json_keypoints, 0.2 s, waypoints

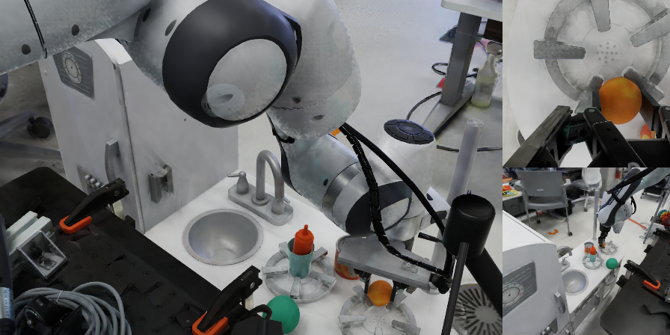R 654 -146 42, 5 1 -100, -35 94 -1, 42. Camera 20 -437 809, 58 55 -60, 69 -72 0
{"arm": {"points": [647.7, -147.3, 162.1, 664.7, -175.0, 42.6, 643.0, -117.3, 42.0]}}

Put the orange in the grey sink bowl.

{"arm": {"points": [647.2, -147.5, 170.6, 657.4, -155.9, 50.8, 650.0, -136.0, 50.7]}}
